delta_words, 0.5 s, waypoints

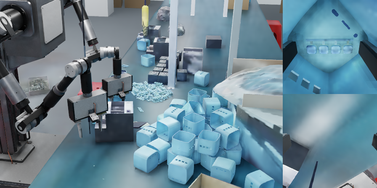R -206 769 1348, 2 100 2, -82 3 -58, 82. L -120 852 1747, -1 100 0, -80 -1 -60, 59. Camera 881, 0 41 91, 100 0 0

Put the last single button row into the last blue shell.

R tipaway 0 L right 6 up 65 away 3 tipaway 0 close 1
